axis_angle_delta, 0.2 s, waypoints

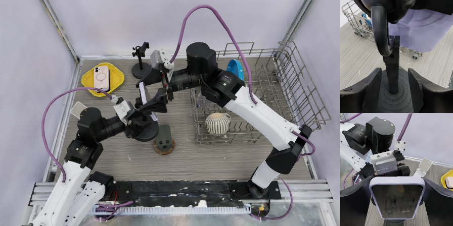R 192 119 435, -17 98 -10, 98 18 9, 75. L 204 127 279, 51 -85 -15, -86 -51 -5, 42. Camera -173 32 968, 50 1 -87, -1 -100 -1

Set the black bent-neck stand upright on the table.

right position: 0.0 0.0 0.0; rotation: -0.70 -0.68 -0.22 0.1; gripper: 3.4
left position: 0.4 -0.1 0.2; rotation: -0.58 -0.09 0.81 0.7; gripper: 4.1
